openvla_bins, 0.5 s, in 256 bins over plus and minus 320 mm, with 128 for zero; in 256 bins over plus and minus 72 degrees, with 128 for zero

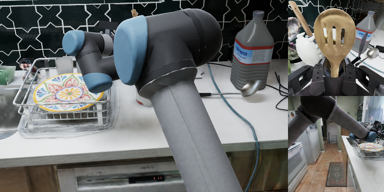R -23 -171 1192, 65 -5 76, 75 23 -62, 34. Camera 694, 0 -86 -50

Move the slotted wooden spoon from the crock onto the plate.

119 89 104 128 128 128 0
